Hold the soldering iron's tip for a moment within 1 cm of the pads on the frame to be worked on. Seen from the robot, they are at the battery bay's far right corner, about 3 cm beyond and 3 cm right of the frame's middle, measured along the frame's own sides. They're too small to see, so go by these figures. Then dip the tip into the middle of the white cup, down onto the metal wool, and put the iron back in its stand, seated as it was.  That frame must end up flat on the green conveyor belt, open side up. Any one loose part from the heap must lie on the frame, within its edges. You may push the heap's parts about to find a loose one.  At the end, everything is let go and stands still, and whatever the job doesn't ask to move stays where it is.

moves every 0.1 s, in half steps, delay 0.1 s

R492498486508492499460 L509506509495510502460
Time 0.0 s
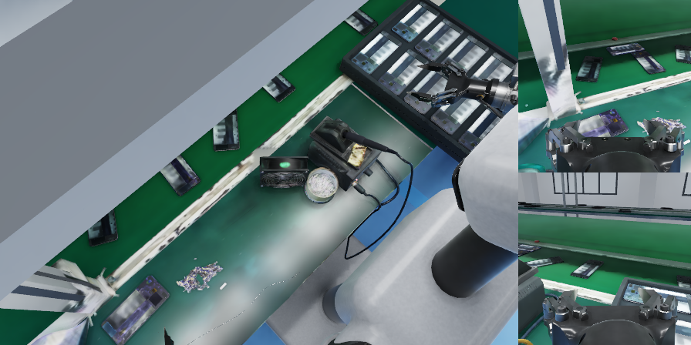C568 R600714401414528542543497590088e673720284 L438717246471559575592497538091e540678147

R481494471519484498460 L515514519488520503460
R470494454530476498466 L525522531483532506460e444438492
R463490442536470497485e506488489 L530528537479542507460e428430495
R459488439538466496495e515480493 L535536539475546507460
R459492437539466493500 L534534542475544507472
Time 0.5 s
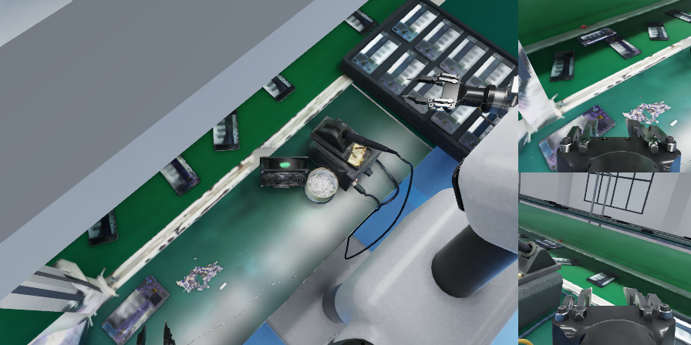C568 R593712391407521530524473593045e673719283 L444722253487568572599505513033e528669147

R459492437539466493500 L535532543475546507487
R458488436540466495500e523476507 L536530545475548509495
R459488437540466497500e534462511 L535530543475546509500
R460494435537464494500 L537530543475546509500
R458492436537464494500 L538530546476546506500
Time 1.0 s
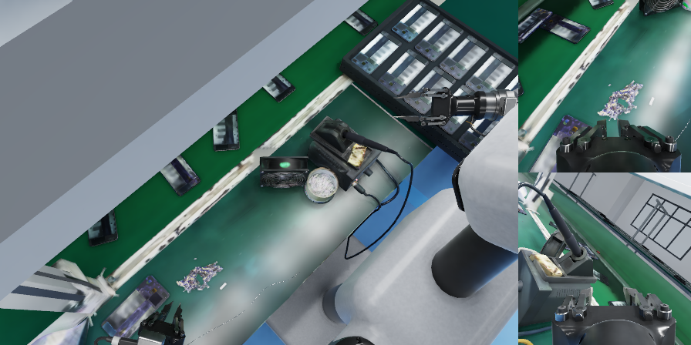C568 R583709375402518507494440580045e677715285 L453731263508583556595511470015e504663152

R459486437540466495500e523478527 L538530546476548506500
R459488439540468497500e527470525 L536532545475548509500
R463494438537468494500 L533530544475546509500
R470494452527476497500 L533528544477544508500
R478492466519482498500 L530526541479542507500
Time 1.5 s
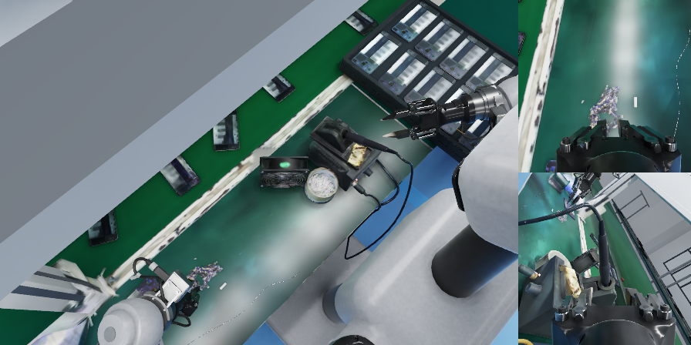C568 R573706360404524486472418550045e681711291 L462739274520594529573506431015e479662167

R488496483510490498500e513484514 L525520531485530505500
R496498495e514480507 L517514523490520502500
L507508510494510501500
L502504504
hold
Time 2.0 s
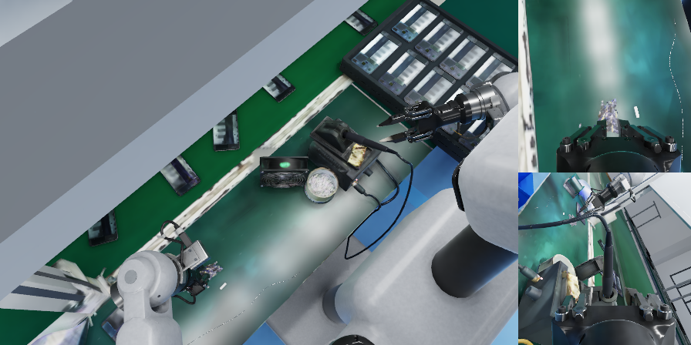C568 R571706357405526481469415543045e682710294 L467742280521597515557500418015e465664180

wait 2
R480506496 L511522506
R462510493 L522540514
R450508487 L525544513
R449510488498500501500 L519538509
R450510487 L510528502
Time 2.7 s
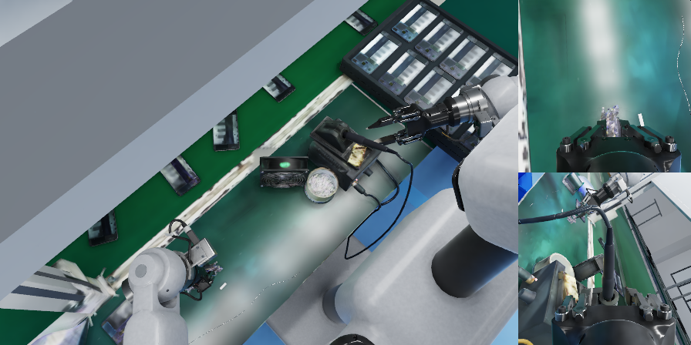C568 R564708356405527482468415543045e681713296 L469749283521597515557500418015e464664182

R452508486 L504518500e497488503
R472502491 L502510499e497486503
R490498493 L502510499
L502510499
L502510499
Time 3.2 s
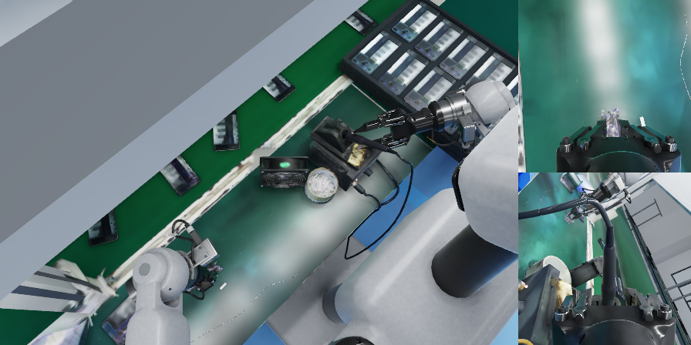C568 R557710355405526482468415543045e678716298 L470751283521597515557500418015e463663183

L501510497
L501510497
L501510497
L501510497
L501510497
L501510497
L501510497
L501510497
L501510497
R500500500500502500460 L501510497500500500486
R500500500500502500460 L501510497500500500486
R501500502500500500467 L501510497498500501491
R501500502500500500481 L501506497
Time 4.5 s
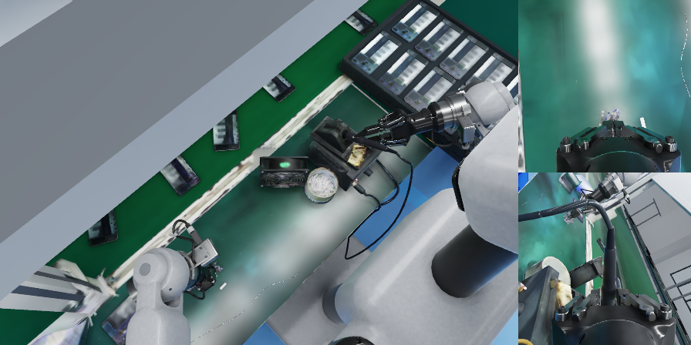C568 R557709354405526482469416543021e678716298 L470752283521596515557500418002e463663183

R501500502500500500481 L501506497
R500500500500500500481 L499506498
R499496503495500494490 L498486495
R497492503491500489490 L495464494
R510482489494500492490 L467462484498496505499
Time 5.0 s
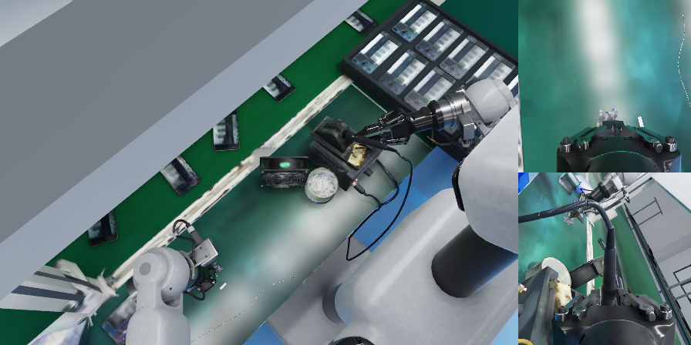C568 R556709355406528482467418546021e679715299 L470750282522597514557499418002e463663183

R524472476 L443472475497492508499
R531468471 L429488464495490509499
R531468471e520462458 L424494462495490509499
R530470469e521456455 L423498460495490509499
R532472468 L423498460493490510499
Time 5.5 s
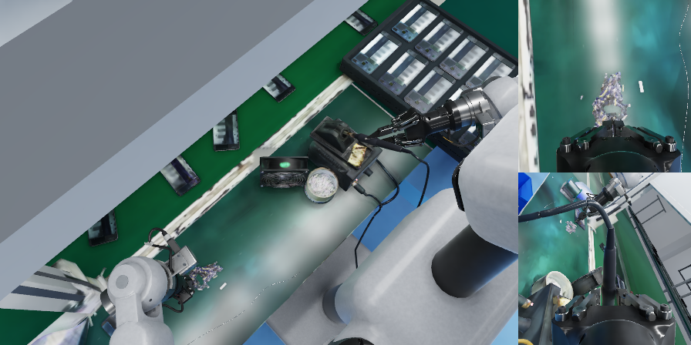C568 R563701349406529481465419548021e683709294 L455746274514598510562499421002e466662179

R531472471 L425498459493490508499
R527472472 L425498459493492508499
R515484484e513464475 L423498460493490510499
R505496496e515466489 L425498461495490509499
L439498466496492506499
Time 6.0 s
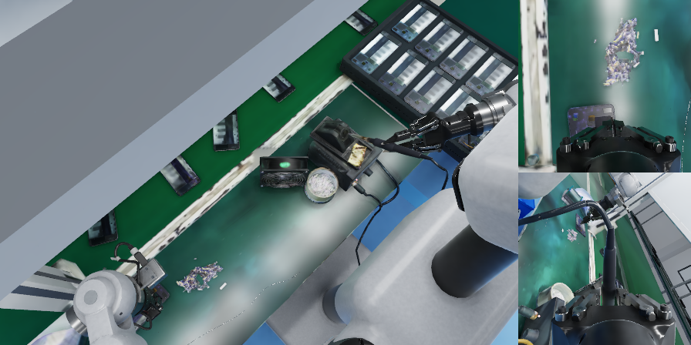C568 R568695343406530481465419547021e685702285 L436746263506600505567499426002e468662177

L450498472496494506499
L472498486
L491498495
hold
hold
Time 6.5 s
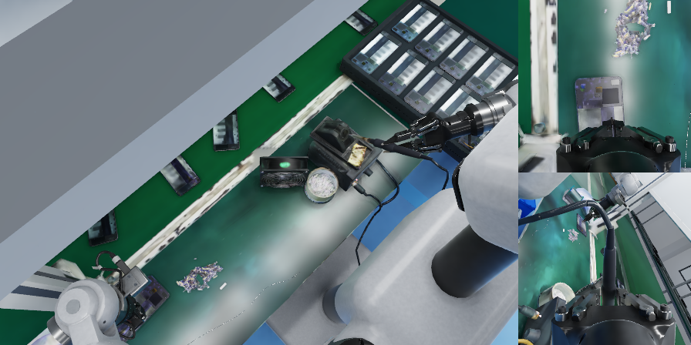C568 R569696343407530481465419547021e686700287 L428746259502600502570500429002e468662177

hold
R483502488500488500490 L500506500
R470502476502476499490 L500516500
R459502468501466497490 L500522500
R453502464503464497490 L502522499
R445504461503462497490 L500514500500500500514
R442504458503462497490 L501506502500500500511
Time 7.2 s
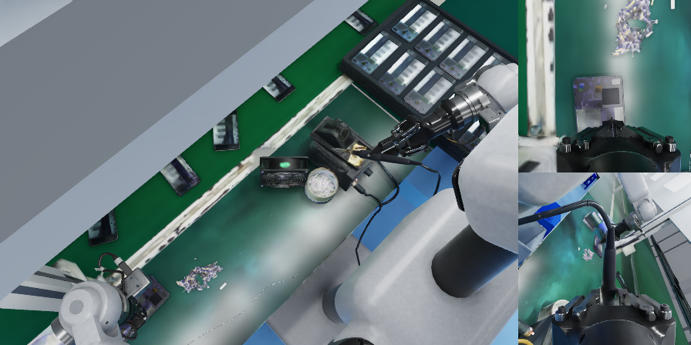C568 R559696335415532459452419535021e689695311 L428749258502600503570500429002e468662177

R438506455503462497490 L499502503500500500509
R434508451503462497490
R423514445502462495490 L497488499
R414516440502464495490e391328687 L497474497
R406522437504468494490e347294666 L486472489496498506500
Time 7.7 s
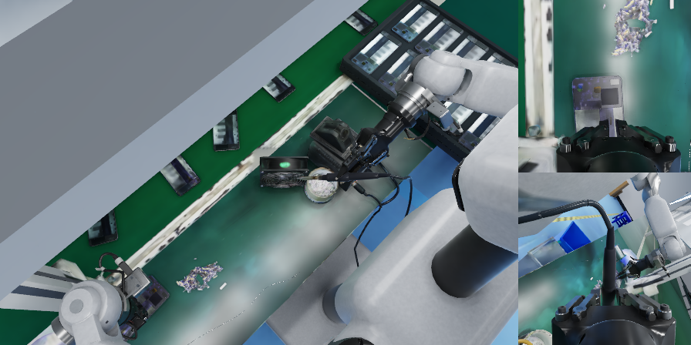C568 R540697322434535433442420515021e676673355 L428749258503600502570499428009e468662177

R400526433504472494490 L478478479493498510500
R399532441506484493490 L478484475491498509500
R393532439504490494490 L475486474492498510500
R394530436504492494490 L475488474492498510500
R391526438503494497490e335490528 L477488473491500509500
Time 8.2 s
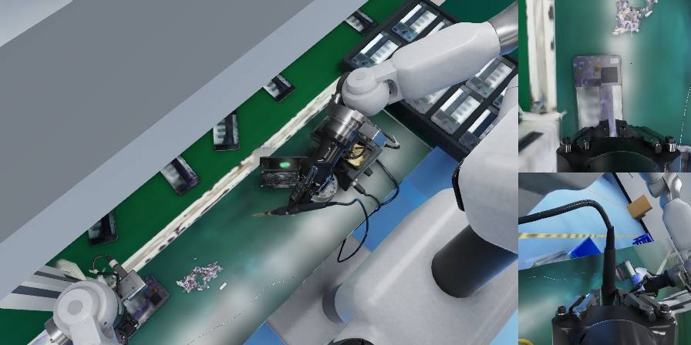C568 R512702305449540424437422502021e631636383 L422744252495600495571500430009e468662176

R390524440504496498490e345510517 L488492483494500505500
R387522439501496497490 L495494494
R387522439502496499490 L498496501
R384524443504496498490
R384524443
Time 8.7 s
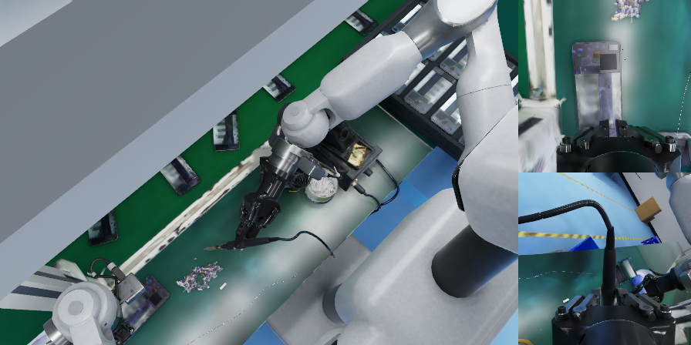C568 R485709287454542422435424497021e590635384 L420743249491599492571500430009e469660176

R380522444504498498490e376538464
R387528450e391552463
R392530455502498499490
R406542468
R415544477e435568468
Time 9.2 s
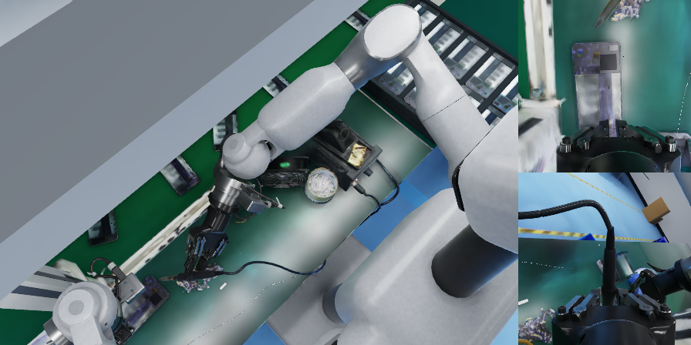C568 R458717272457545421434425493021e560644374 L420743249491599492571500430009e469660176

R427548485e452578476
R433546484
R457538493
R479534503e494550496
R493522508e505538506
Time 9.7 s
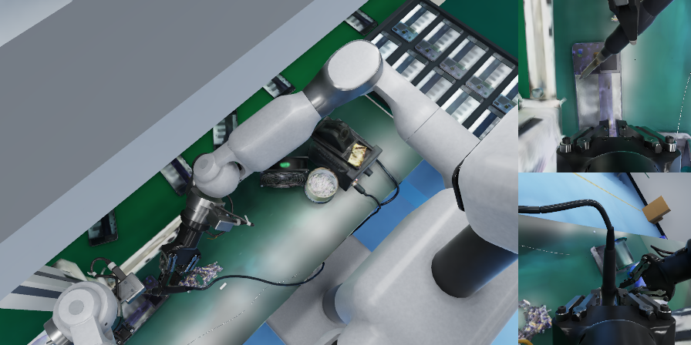C568 R444727267457545422434425493021e548658367 L420743249491599492571500430009e469660176

R495506504
R496496506
R498500505
R498500505
R497500503
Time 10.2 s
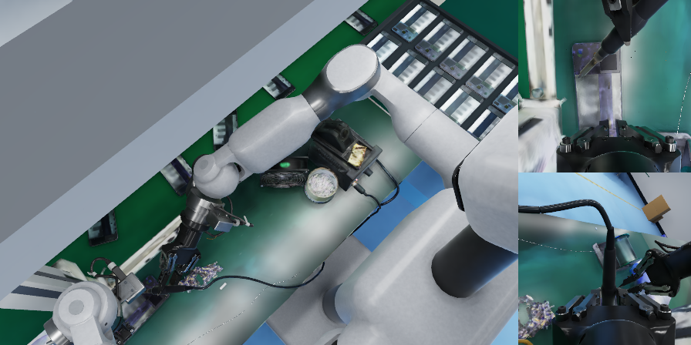C568 R443729267457545422434425493021e549662368 L420743249491599492571500430009e469660176

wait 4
R501504502
R501510502
R501508502
R503508501e504516505
R504504498e504514505
hold
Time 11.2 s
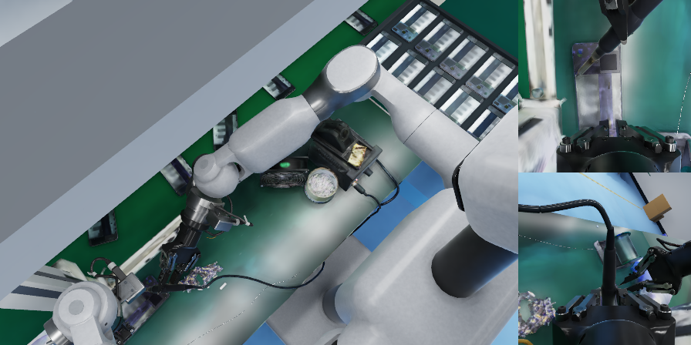C568 R443730268457545422434425493021e549663368 L420743249491599492571500430009e469660176

hold
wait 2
Le498484505
Le497462508
Le500440509
L497496497e501424513
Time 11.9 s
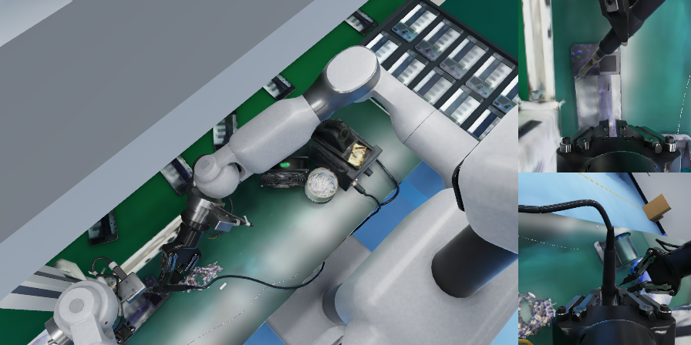C568 R443730268457545422434425493021e549664368 L421744249492599491571500430009e469656177

L497494497e504412518
L494494492e505414522
L494494492e506422524
L489486500e509416529
L489486496e511410534
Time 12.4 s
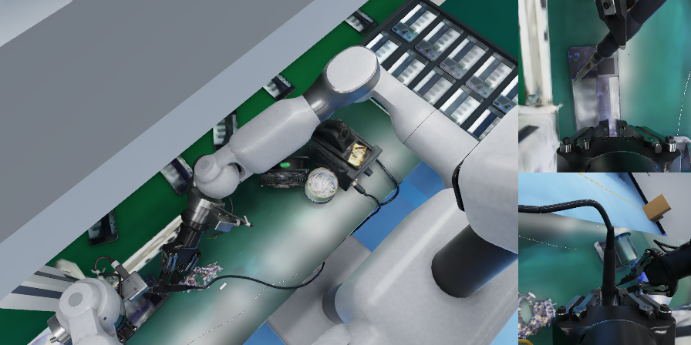C568 R443730268457545422434425493021e549664368 L421744250492599491570499429009e469641181

L492492493e512408541
L494494492e512410547
L495496494e513412553
L496498495e514416560
L497498497e514420564
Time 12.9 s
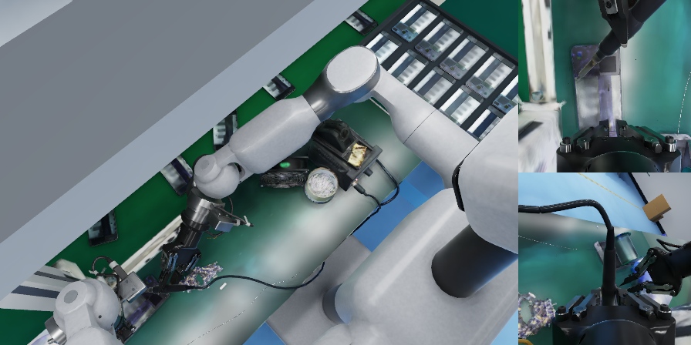C568 R443730268457545422434425493021e549664368 L420743250492599492571500429009e471625189

L497498497e513424569
L497498497e513426573
Le516430578
Le515436581
Le516440585
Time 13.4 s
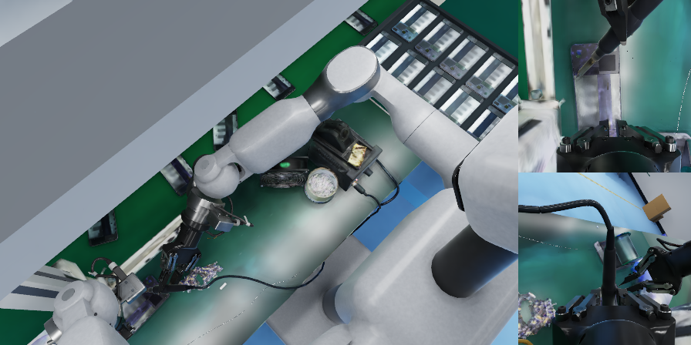C568 R443730268457545422434425493021e549664368 L420743249492599491571500429009e473611202

Le517444587
Le517450591
L497498503e518454593
L497498503e517464580
L496498502
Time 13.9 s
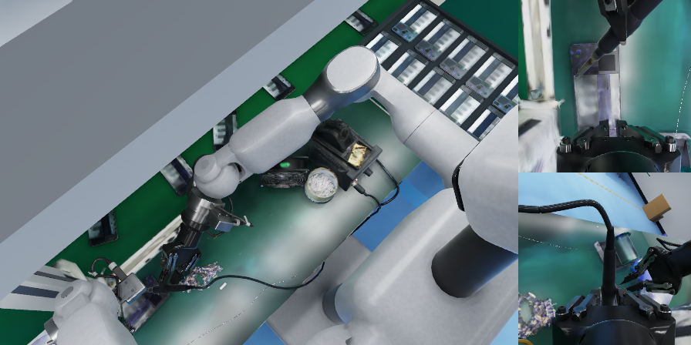C568 R443730268457545422434425493021e549664368 L420743249492599491571500430009e476602216

L497498503
L499498507
L498498505
hold
hold
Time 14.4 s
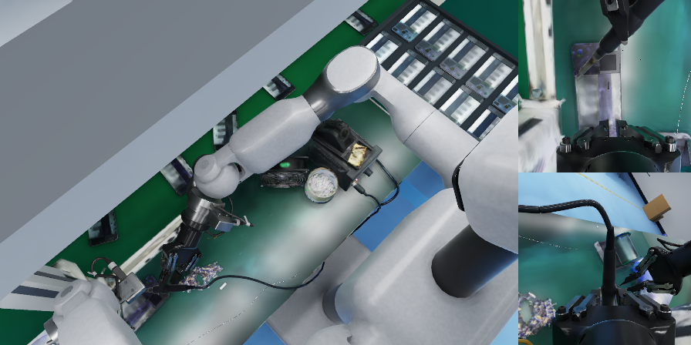C568 R443730268457545422434425493021e549664368 L420743249491599491571500430009e477600221

hold
hold
hold
hold
R520476506
R540454511
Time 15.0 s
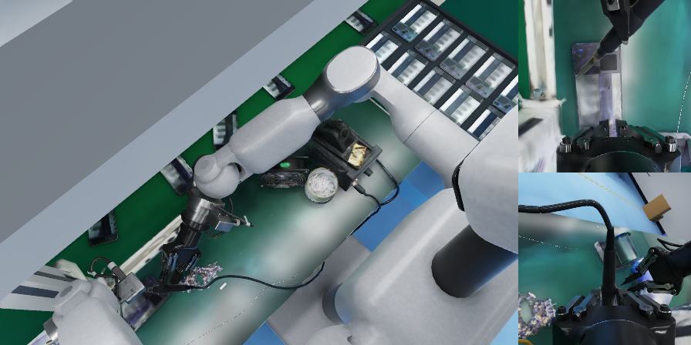C568 R444730268457545422434425494021e551663369 L420743249491599492571500430009e477599222

R563432518
R581428518502500499490e574468552
R597434524503504497490e592472557
R608440526500504496490
R621454531502504495490
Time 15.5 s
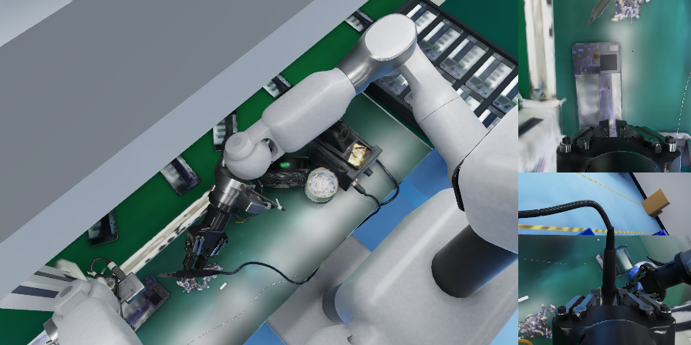C568 R462715275455547424432427495021e569656381 L420743249491599492571500430009e477599222

R626462535504506494490
R628464536503508492490
R628466536503508492490
R627468537504508494490 L502502504497500503500
R625470538504508494490 L503504507492500506500
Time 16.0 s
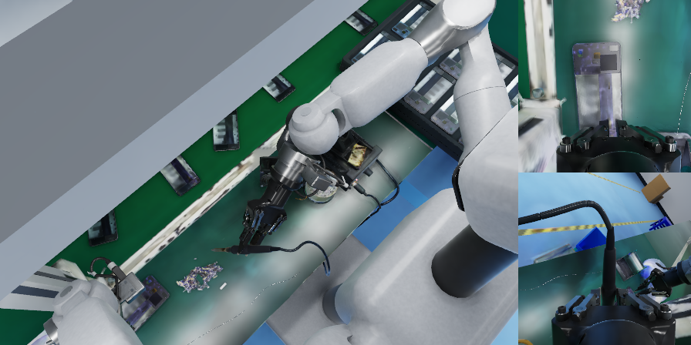C568 R493705287452552429427432500021e602647389 L420743249491599491572501430009e477599223

R626470540503508492490 L511506515489500509500
R624468541503508492490 L512506521486500513500
R621470544504508494490 L516506521483500512518
R618474548504510494490 L514506522483500512518
R608486559503512492490 L514508520486500513531
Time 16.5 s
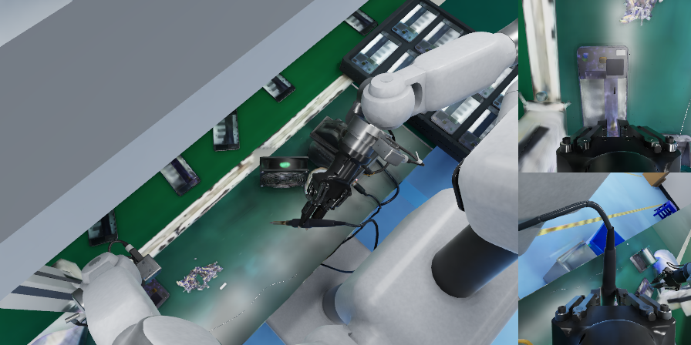C568 R525697299450557435422437505021e644650382 L420743253480596479573500431018e478598234

R600498567501510493490 L514508520486500513523
R588510579501512493490 L515508519483500512532
R579520587501514493490 L513508523483500512522
R564534583501512493490 L512508521485500511531
R552544577499512494490 L511508519486500513522e516510578
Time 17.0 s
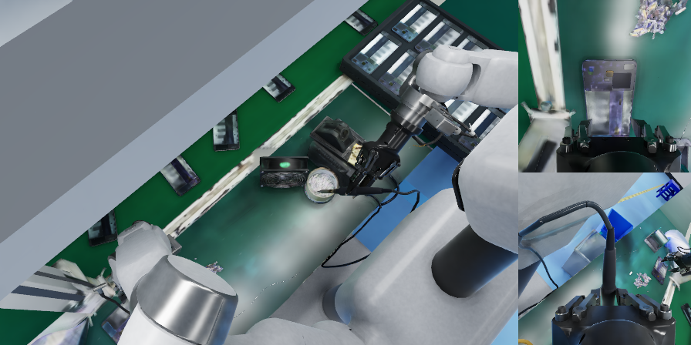C568 R550700318449562441418444511021e676666360 L422744257469589466574500433060e478599249

R526556548498508495490 L511506515489502509524e519508571
R501562526 L509504509490502507515
R494556507 L503502503495500502510
R494548505 L503502503
R496534502
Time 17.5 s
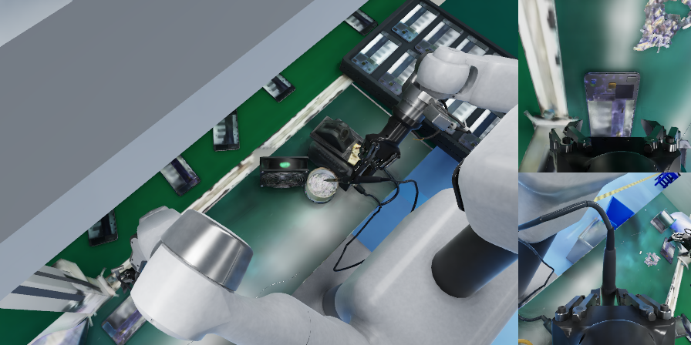C568 R553714327448564443417446515021e681669353 L424745260463584460574500432085e481601261

R500524500 Le508498512
R500512500 Le508498512
R500506500
R501506502
R502506504
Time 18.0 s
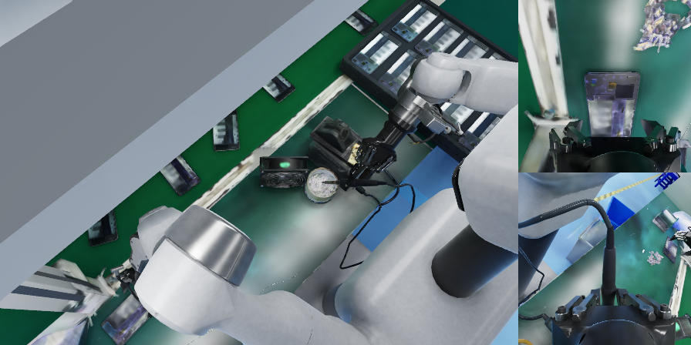C568 R553717327448563442418446515021e681669354 L424745260463584460574500432085e481601263

R502506504
R501506502
R502504504
R502504504
R502504504
R502504504
R502504504
R502504504
R502504504
R502506504 L500514500
R502508504 L500528500
R504476500 L500528500
R508444499 L498520501
R508414499 L499510503501500502460
R511406500502502505490 L499502503501500502460e505502511
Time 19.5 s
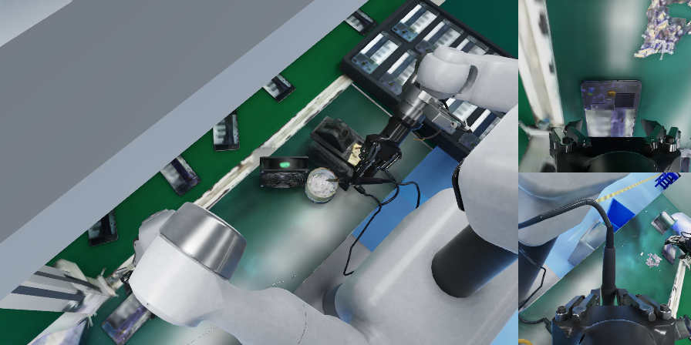C568 R555710326449563442417447516021e682671351 L424750260463584460574500432081e479604264

R521418508503514516490 L501500502500500500460e508498512
R533432516502524523490 L500500500500500500460
R538454520501530526490 L500500500500500500460
R535470524501530526490 L500500500500500500460
R534482522501528526490e525542337 L500492500
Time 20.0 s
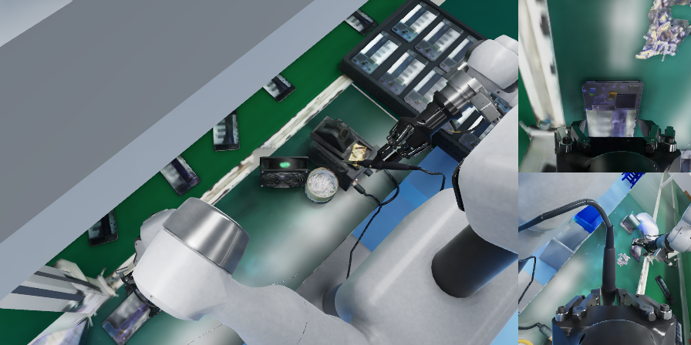C568 R562693330430554453430435530021e689684328 L424750260463584460574500432075e480604266

R531486525501530526490e513520334 L500482500
R526500532497530523490 L502472504
R520508539498530525490 L502468505
R507518541499526522490 L501480506
R498524540499520518490e478526437 L499492503
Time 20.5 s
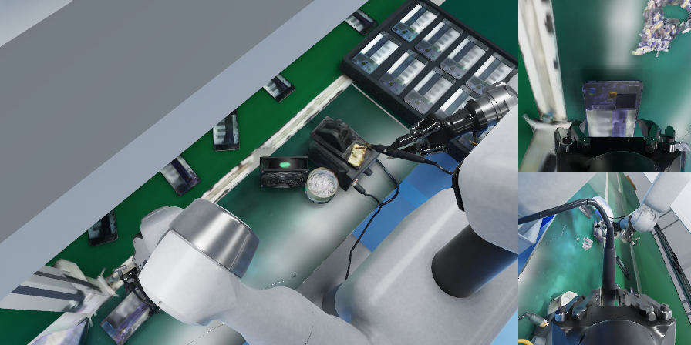C568 R569693339410536475456422545021e690694292 L425746260463584460574500432075e482601265

R496512521499510512490e490508474
R501502506
hold
hold
hold
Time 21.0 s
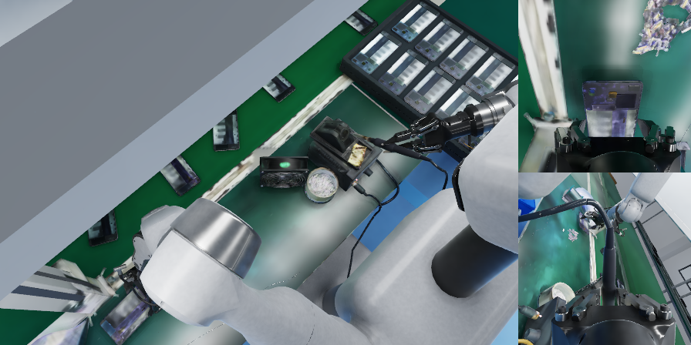C568 R569696343406530481465419548021e687697285 L424745261463584460574500432075e483600265

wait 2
R488510508498496501490 L524498515500508500490
R477520517496494502490 L546498530500516500490
R470526527496496502490 L563500548499528498490
R466532533 L567500555499534498490
R465534534e488538556 L548500557502542499490e520486500
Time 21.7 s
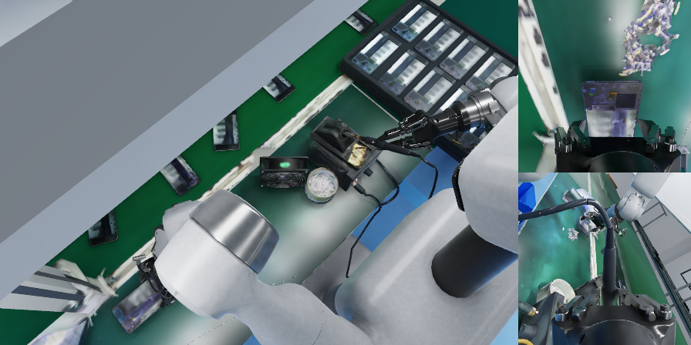C568 R564700347407529479464420548021e688699293 L433745268458584465563500423075e487598266

R466532533e483542554 L527500556502544499490e509490491
R475524527 L514500551500544500490
R482516519 L505502550500544500490
R484512514 L496502546500544500490e489498481
R486510513e484526518 L489500544500544500490e477500469
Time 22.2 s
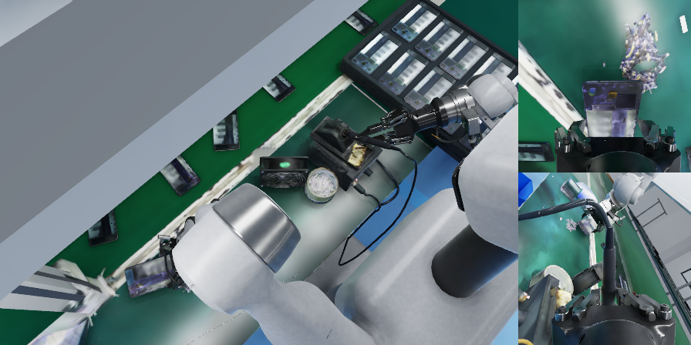C568 R557707353407529478464420549021e686705303 L437745282447584485527500404075e491596267

R494510507504498505490e478538495 L488502543501542497490
R499506503509500511490 L487502543502542499490
R500504500507500506490 L483500541500540500490e479502472
L485500540500542500490e469506461
Re488518499 L483500545502542499490
